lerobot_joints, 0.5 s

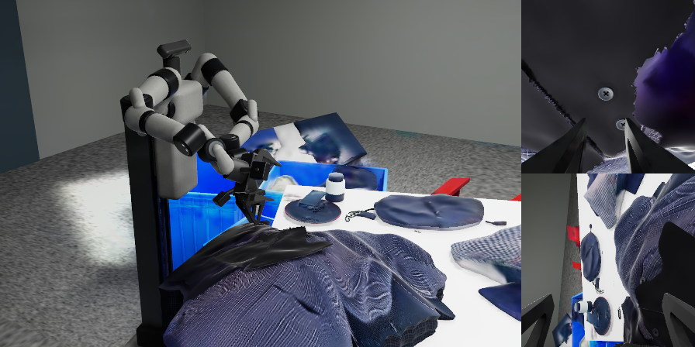R joints -52 74 -36 -62 114 63 -33, 506 -425 432, 68 61 -41, -4 -53 -85, 89. L joints -51 -28 -75 -66 -43 42 -79, 401 -295 250, 22 -8 -97, -72 66 -22, 31. Camera 923 -1648 927, -33 88 -34, 94 35 0
{"right_j1.pos": -52.3, "right_j2.pos": 73.7, "right_j3.pos": -35.9, "right_j4.pos": -62.2, "right_j5.pos": 113.7, "right_j6.pos": 62.8, "right_j7.pos": -32.7, "right_grip.pos": 99, "left_j1.pos": -51.3, "left_j2.pos": -27.9, "left_j3.pos": -75.0, "left_j4.pos": -65.9, "left_j5.pos": -43.4, "left_j6.pos": 41.8, "left_j7.pos": -78.9, "left_grip.pos": 34}

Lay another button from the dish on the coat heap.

{"right_j1.pos": -52.3, "right_j2.pos": 73.7, "right_j3.pos": -35.9, "right_j4.pos": -62.2, "right_j5.pos": 113.7, "right_j6.pos": 62.8, "right_j7.pos": -32.7, "right_grip.pos": 99, "left_j1.pos": -56.8, "left_j2.pos": -22.8, "left_j3.pos": -73.7, "left_j4.pos": -76.3, "left_j5.pos": -42.5, "left_j6.pos": 46.4, "left_j7.pos": -83.9, "left_grip.pos": 36}
